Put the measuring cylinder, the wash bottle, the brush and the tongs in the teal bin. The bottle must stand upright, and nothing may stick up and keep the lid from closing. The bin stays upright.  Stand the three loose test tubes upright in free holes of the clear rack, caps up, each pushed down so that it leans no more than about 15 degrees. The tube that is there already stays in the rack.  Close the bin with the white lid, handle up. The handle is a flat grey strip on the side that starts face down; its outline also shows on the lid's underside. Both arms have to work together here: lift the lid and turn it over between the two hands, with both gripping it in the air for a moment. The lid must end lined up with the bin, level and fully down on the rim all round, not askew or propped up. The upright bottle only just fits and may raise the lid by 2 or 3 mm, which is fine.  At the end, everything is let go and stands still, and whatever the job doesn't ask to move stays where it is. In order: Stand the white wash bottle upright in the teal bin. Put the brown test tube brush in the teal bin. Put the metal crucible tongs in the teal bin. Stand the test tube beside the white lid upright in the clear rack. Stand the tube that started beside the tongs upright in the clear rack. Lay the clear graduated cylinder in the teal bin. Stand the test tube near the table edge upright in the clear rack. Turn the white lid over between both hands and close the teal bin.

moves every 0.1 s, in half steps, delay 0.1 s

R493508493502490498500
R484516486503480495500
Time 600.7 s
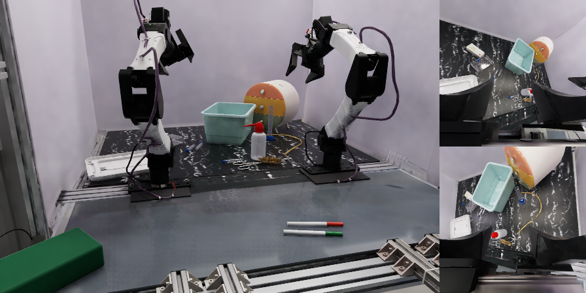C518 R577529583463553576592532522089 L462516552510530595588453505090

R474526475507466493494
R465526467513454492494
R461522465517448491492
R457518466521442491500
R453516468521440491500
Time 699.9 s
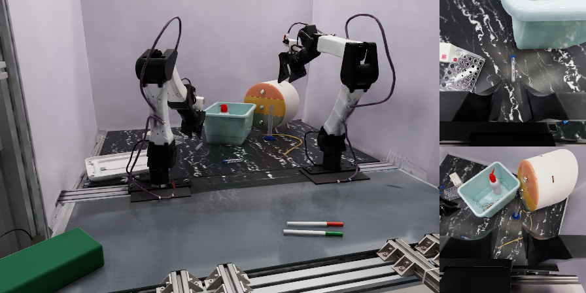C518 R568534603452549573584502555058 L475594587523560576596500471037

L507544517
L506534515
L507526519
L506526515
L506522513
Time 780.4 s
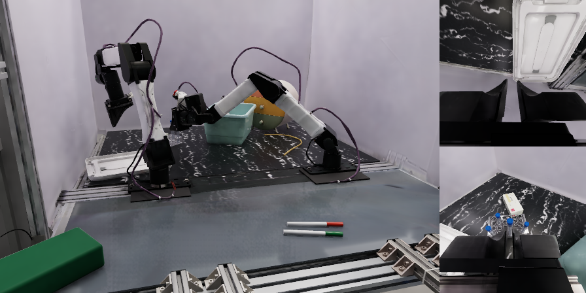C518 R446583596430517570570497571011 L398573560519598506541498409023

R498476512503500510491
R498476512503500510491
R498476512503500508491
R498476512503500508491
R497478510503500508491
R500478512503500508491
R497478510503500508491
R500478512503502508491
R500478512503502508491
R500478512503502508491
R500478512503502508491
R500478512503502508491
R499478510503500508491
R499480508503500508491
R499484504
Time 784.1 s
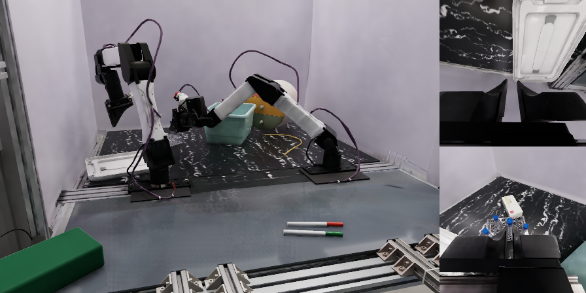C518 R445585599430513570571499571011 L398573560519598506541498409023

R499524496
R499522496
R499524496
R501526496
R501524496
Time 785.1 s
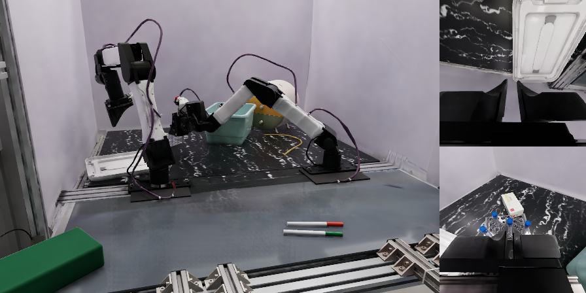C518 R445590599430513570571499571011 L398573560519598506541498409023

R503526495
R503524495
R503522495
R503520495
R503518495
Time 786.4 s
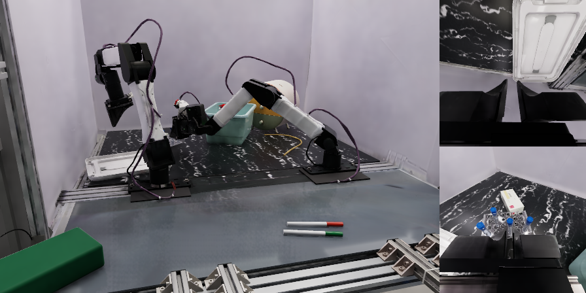C518 R445592599430513570571498571011 L398573560519598506541498409023

hold
hold
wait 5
R502500502500502498514
hold
R502500500500500498516
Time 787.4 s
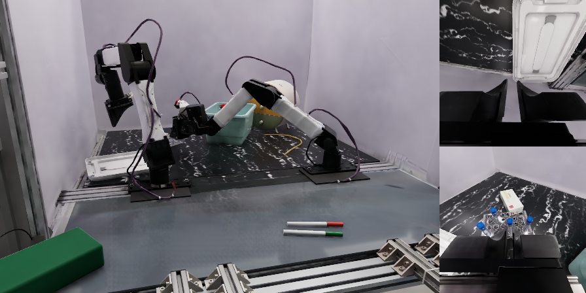C518 R446593599431513571572497570023 L398573560519598506541498409023

R500498498500498500505
R498496498 L507516503497502507500
R496492499 L511534506494500513500
R504464487 L520560509489500524500
R514442474 L522572515489500534500
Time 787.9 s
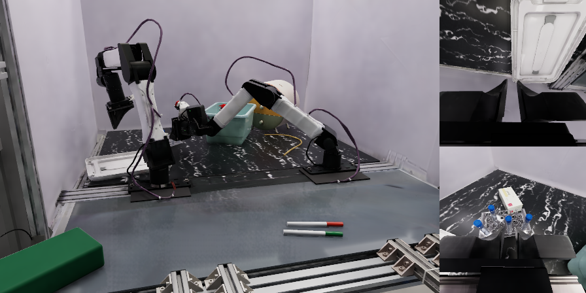C518 R447595599431514571572496570026 L401581559518598499539492408023

R515440476 L509544517497498533500
R521414467501498506500 L493528519503494532500
R524390458503496510500 L485518520504492528500
R524380456504494514500 L488518512503492524500
R532364455507492521511 L493510509503494518500
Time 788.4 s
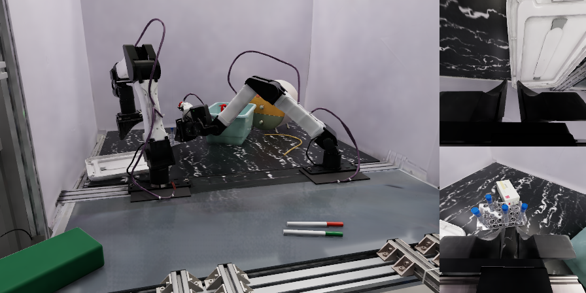C518 R455592594432518571571494570027 L404589561506600496539494408023

R543364459510492527512 L493502507504496514500
R557378457510490527509 L491494505504496512500
R534392469510490527500 L492492501503496510500
R529386465511488531506 L494492499503498508500
R533382463511486535506 L496492499503498508500
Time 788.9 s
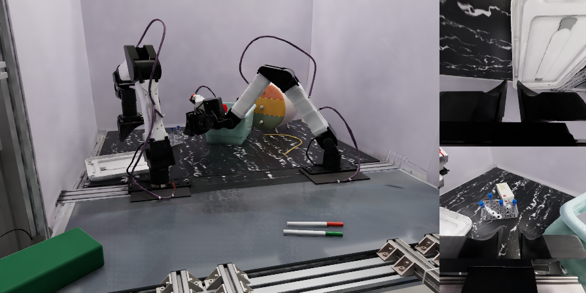C518 R467584589430514570571495571041 L403590562503600496540495408023

R552384454511484533505 L498492498503498506500
R531386463511484533500 L498492498503498506500
R529378463513484534509 L496490501503498506500
R533382461513484534509 L496490499503498506500
R554394454513482533507 L496490499503498506500
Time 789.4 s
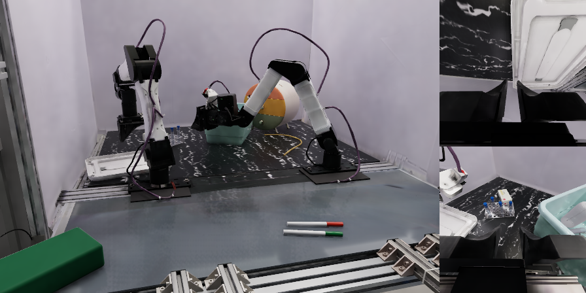C518 R479577584427507568568497573051 L403590562503600496540495408023

R535398463511484531500 L496490501503498506500
R535390463513484533508 L496490501503498506500
R539392462513484533508 L496490499503498506500
R558398455512482531506 L496490501503498506500
R539406464512484529500 L496490501503498506500
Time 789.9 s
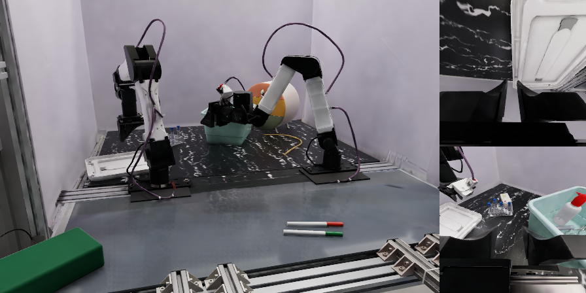C518 R489570579424500565565500576059 L403590562503600496540495408023

R539400464512484529500 L496490499503498506500
R545404463512486527500 L496490499503498506500
R564412456512484525500 L496490501503498506500
R545416465510486525500 L496490501503498506500
R542414468510486525500 L496490499503498506500
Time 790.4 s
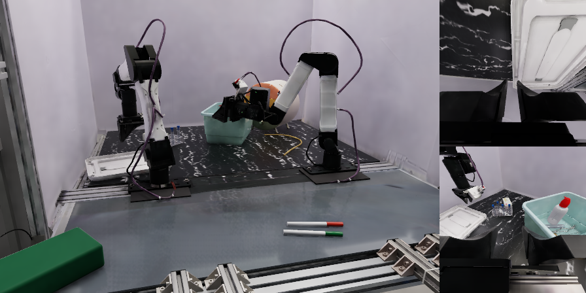C518 R501561573422491562562502579059 L403590562503600496540495408023

R538424468509486521500 L498490498503498506500
R545434465509486519500 L496490501503498506500
R542434466509488519500 L496490501503498506500
R529444474508488515500 L496490499503498506500
R521454477506490511500 L496490501503498506500
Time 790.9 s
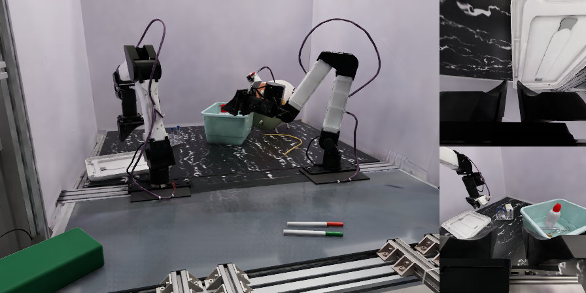C518 R509553569421482559559505580059 L403590562503600496540495408023

R517460479505490509500 L496490501503498506500
R515464480505490507500 L496490501503498506500
R513470480505490505500 L496490501503498506500
R511474480505490505500 L496490501503498506500
R511476480505490505500 L498490500503498506500
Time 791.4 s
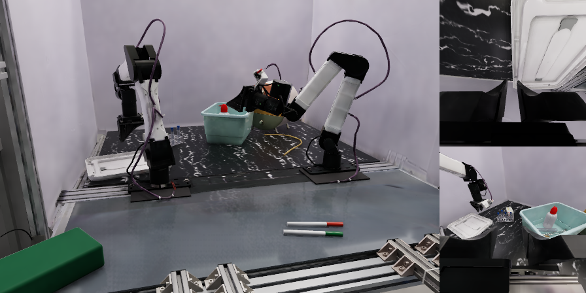C518 R513550568421479558558505581059 L403590562503600496540496409023

R512476482505490505500 L498492500
R510476482505490503500 L500496498
R504478485503490504500
R498480488503492504500
R496486488502492502500
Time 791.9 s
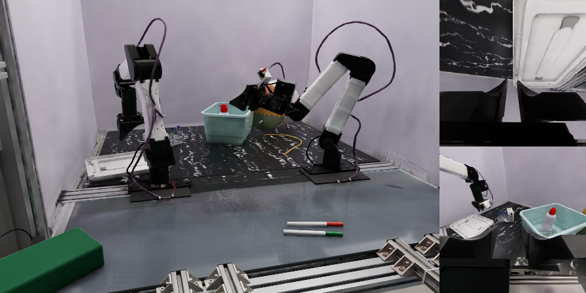C518 R515548566421478557557505582059 L403589562501600498541498409023

R497488490502492502500
R497488490502492502500
R497486490503492504500
R497484490503492504500
R497484490503492504500
R495484491503492504500
R495484491503492504500
R497484490503492504500
R497484490503492504500
R497484490503492504500
R497484490503492504500
R497484490503494504500
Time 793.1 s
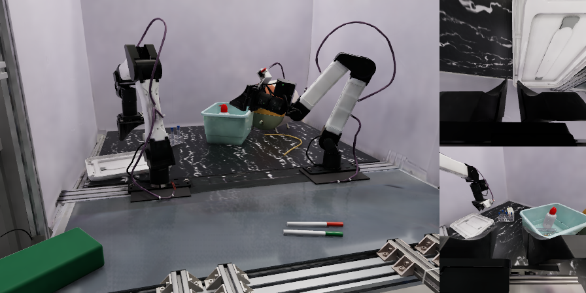C518 R515549566420478556557505582059 L403589562500600498541498409023

R497484492503494504500
R497486494
R497488496
R498488498
R500488498
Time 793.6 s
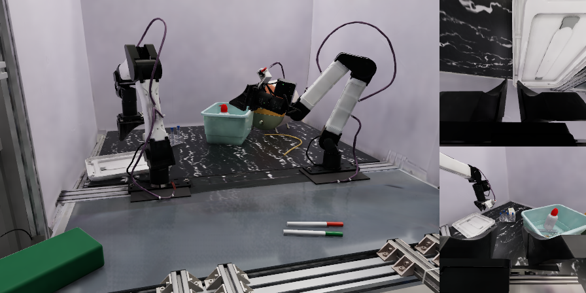C518 R514548565419478555555505583059 L403589562500600498541498409023

R500488498
R500488498
R500490500
R500490500
R500490498
R500490498 L500526502
R500490498 L500548502
R500490498 L500550502
R500490498 L497550507
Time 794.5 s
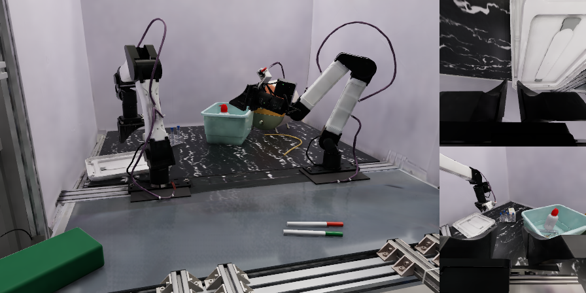C518 R514548565419478554555505583059 L403593560501600497541496409023

R500490500 L492548513
R500490500 L494550511
R498492500 L495550509
R498494500 L495548507
R498494500 L497544505
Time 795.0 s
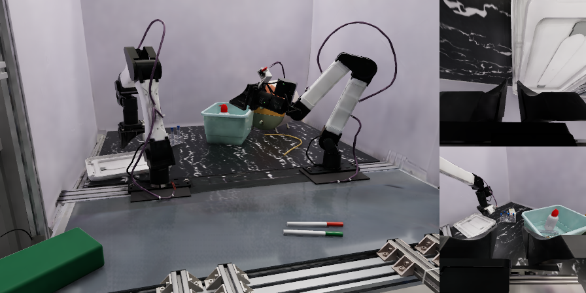C518 R515547565419477554554505584059 L403599562500600499541499409023

R498496502 L497540505
R498496500 L498538502
R498496500 L498538502
R498494502 L498538500
R498494502 L498532500
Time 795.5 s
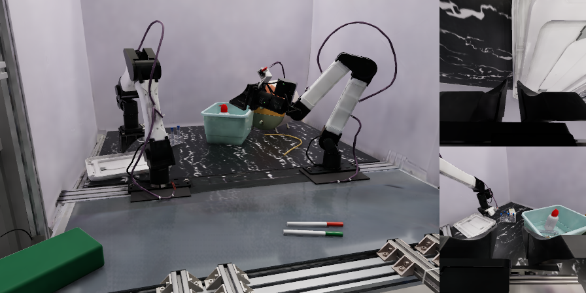C518 R515547565419477554554505584059 L403602562500600499541499409023

R498494500 L500526500
R498494500 L500522498
R498494502 L500522498
R498496502 L499522496
R498494502 L500520498
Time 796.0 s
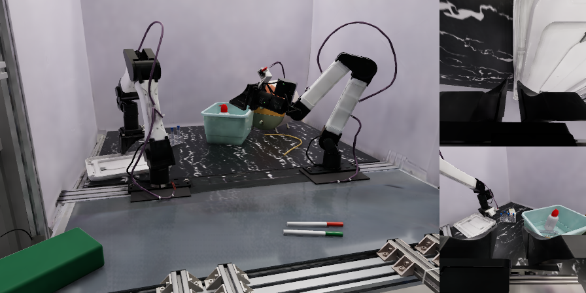C518 R515547565419477554554505584059 L403603562499600499541499409023

R498496502 L499520496494500499500
R498494502 L501520496493500497500
R498496500 L501520496493500497500
R498494502 L501520496493500497500
R498496502 L502520498
R498494502 L500520498
R498496502 L500520498
R498494502 L500520498
R498494502 L500520498
R498494502 L500520498
R498496502 L500518500
R498494502 L498510500
R498496502
R498496500
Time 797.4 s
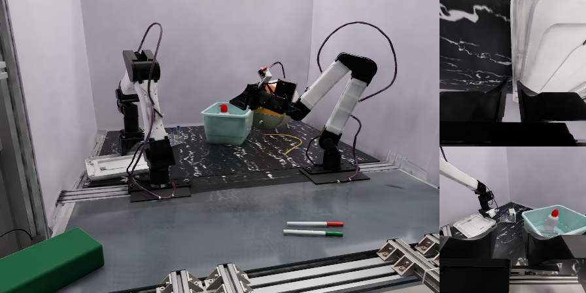C518 R515547565419477554554505584059 L403606562500600497541497409023

R498496500
R498494500
R498496500
R498496500
R498496500
R498494500 L498500502502500500477
R498496500 L500500502500500500477
R498496500 L500500502502500500486
R498496500
R498496500
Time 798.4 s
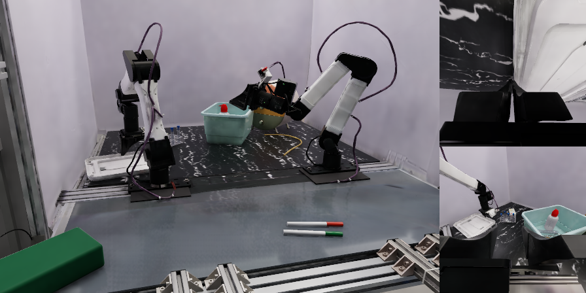C518 R515547565419477554554505584059 L403605562500600497541497409002

R498496500
R498496500
R498496500
R498496502
R498496500
R498496500
R498496502
R498496500
R498496500
R498496502
R498496502
R498496500
R498496500
R500496500
R498496500
R498496502
R498496502
R498496500
R498496500
R498496502
R498496502
R500496502
R498496500
R498496500
R498496500
R498496502
R500496502 L502474500
R498496500 L504446497
R498496500 L506416497
R498496500 L506388501506500497499
R498496502 L504384501508500499499
R498496502 L511378508519496491499
R498496500 L523380505523494480499
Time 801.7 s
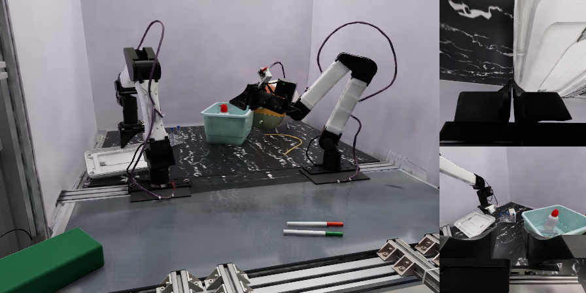C518 R515547565419477554554505584059 L403595564501600501541500409001

R498496500 L524404501518494481499
R498496500 L525404503523492476499
R498496500 L531404506529490474499
R498496502 L538394513536490469499
R498496502 L541382518542488466499
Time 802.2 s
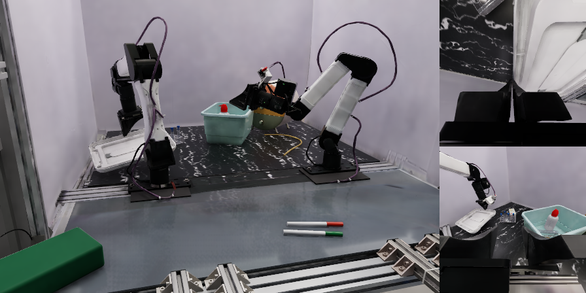C518 R515547565419477554554505584059 L406582568516597517546508411001

R500496500 L548376521545488465499
R498496500 L553378521545486463499
R498496500 L561380519545486461499
R498496500 L563378519547484459499
R500496502 L566372523547484459499
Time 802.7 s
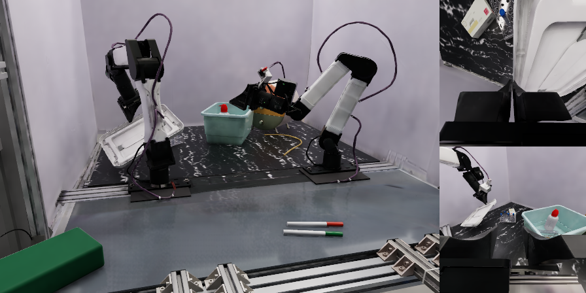C518 R515547565419477554554505584059 L413567572531586541554519418001

R500496502 L568368523549484459499
R498496500 L570366524549484459499
R500496500 L572366526551486458499
R500496500 L555390520542488468499
R500496502 L558398524542490466499
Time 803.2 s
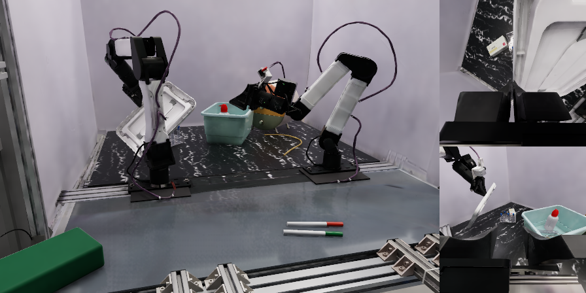C518 R515547565419477554554505584059 L423551576541567562564527428001

R500496502 L563404527541490464499
R500496500 L552422523534492469499
R498496500 L557410530538492468499
R500496500 L564400539544494467499
R485492510 L576398552549494463499
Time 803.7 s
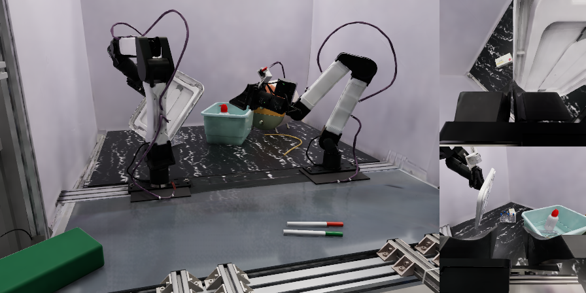C518 R515547565419477554554505584059 L429545579544552573573527437001

R472488518 L579392555553494462499
R473488520 L559398546546494469499
R473496520 L547400548545494473499
R476498518 L539406545541494478499
R474498516 L540416541538496480499
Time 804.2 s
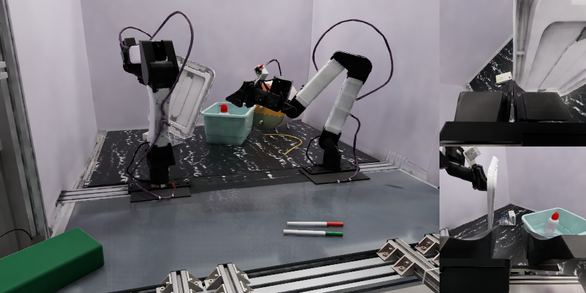C518 R510545568420476554555504583059 L439538587547530583581524446001

R476498516 L535418535534496483499
R483502510 L520420525531494489499
R483502510 L511424521529492492499
R483504510 L509432517525490494499
R481500511 L510436515523490495499
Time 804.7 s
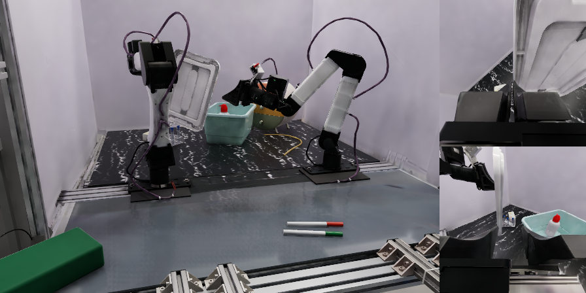C518 R507544570420476554555504583059 L444535592549518585583522448001

R483502510 L512438514523492495499
R483502510 L510436515523492495499
R483504510 L510438515523492495499
R485506510 L508440511522492497499
R491508507 L503444508520492497499
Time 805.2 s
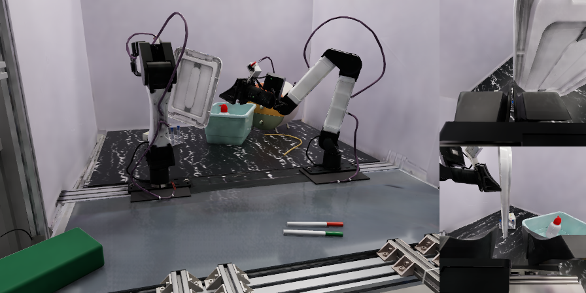C518 R504543572420475554555504583059 L447533595548512587584521450001

R495508505 L499448504518492499499
R494508503 L496450503516492500499
R494508503 L498452502516494500499
R494508503 L498452500514494500500
R494508503 L500452500514494500500
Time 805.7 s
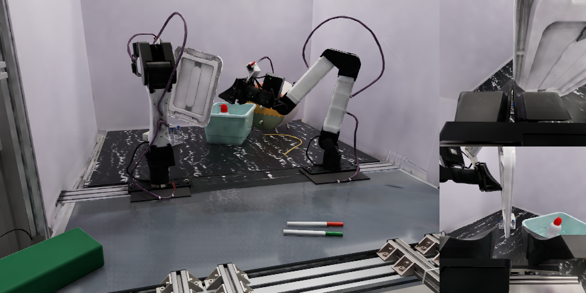C518 R504543572420475554555504583059 L447532596548510587585522451001

R496508503 L500452500514494500500
R496508503 L500452500514494500500
R498506502 L500452500514494500500
R498504502 L500452500514494500500
R498504502 L500452500514494500500
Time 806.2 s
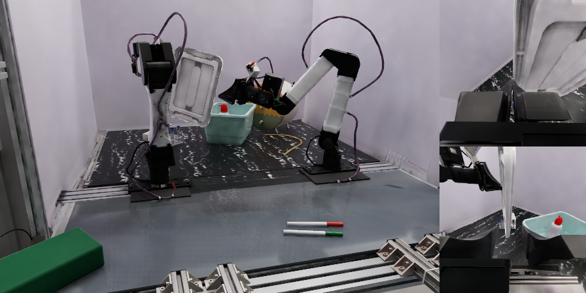C518 R504543572419476554555505584059 L447532596547510588585522452001

R498504502 L500452500514494500500
R498504500 L500452498514494500500
R500506500 L500454498514496500500
R500506500 L499460496512498500500
R500504500 L498470498508498501500
R500504500 L498476498506498501500
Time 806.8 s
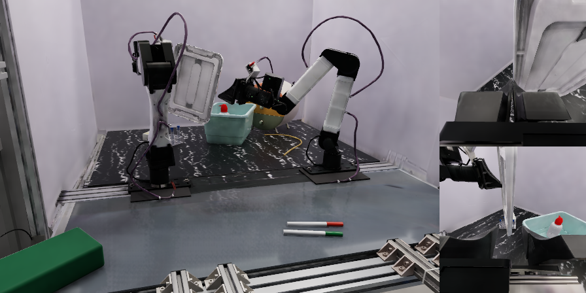C518 R504543572419476554554505584059 L447529596546507588586523454001

R500504500 L498476498506498501500
R500504500 L498478498506498501500
L498478498506498501500
R500504500 L498478498506498501500
R500504502 L498478498506498501500
L498478498506498501500
L498478498506498501500
L498480498
L498484500
L498488502
L498492502
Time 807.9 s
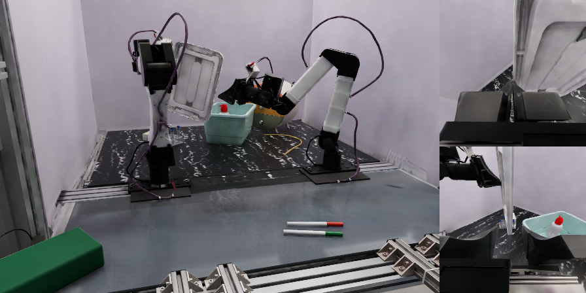C518 R504543572419476554554505584059 L448527595546505589586524454001

L498494502
L498494502
R481494511 L498494502
R464488519498500498500 L498494502
R464486519 L498494502
R464486519 L498494502
R472490516 L498494502
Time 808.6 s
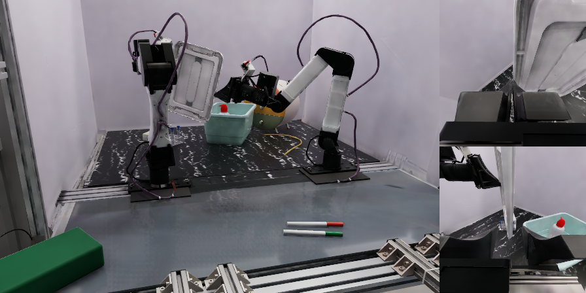C518 R499542575419477554555505584059 L448527595546505589586524454001

R470492518 L498494502
R478492513
R481490509
R483490507 L500506500
R483490509 L500506500
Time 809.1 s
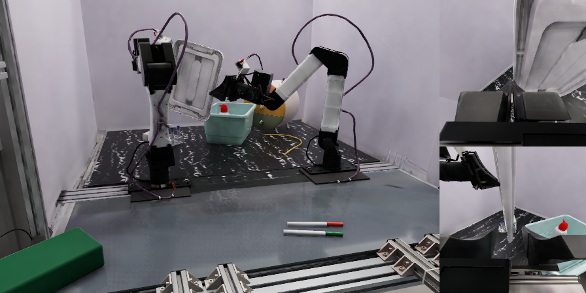C518 R494541578419478554555505584059 L447526596546504589586525455001

R483492510 L500506500
R485492510 L500506500
R483490510 L500506500
R489492508 L500506500
R492492503 L500506500
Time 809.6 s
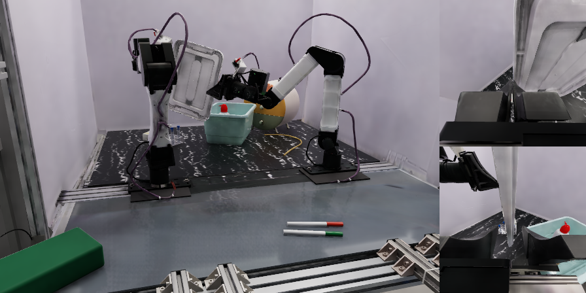C518 R491540580419478554555505584059 L447526596546504589586525455001

R498494500 L500506500
R498494500 L500506500
R498494500 L500506500
R498494500 L500506500
R498494500 L500506500
R500492500 L500506500
R500494500 L500506500
R500494500 L500506500
R500496500 L500504500
R500496500 L500506500
R500496500 L500504500
R500496500 L500506500
R500494500 L500506500
R500494500 L500504500
R500496500 L500504500
L500506500
L500504500
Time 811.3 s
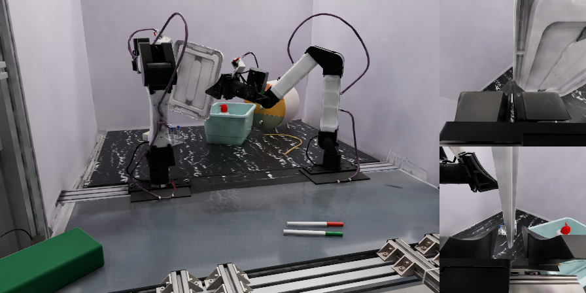C518 R491540580419478554554505584059 L447526596546504589586525455001

L500506500
L500504500
L500504500
L500504500
L500504500
L500506500
R500498500498500500460 L500504500
R500498500498500500460 L500504500
R500498500498500500460 L500504500
R500498500500500500478 L500506500
R500498500500502500483 L500504500
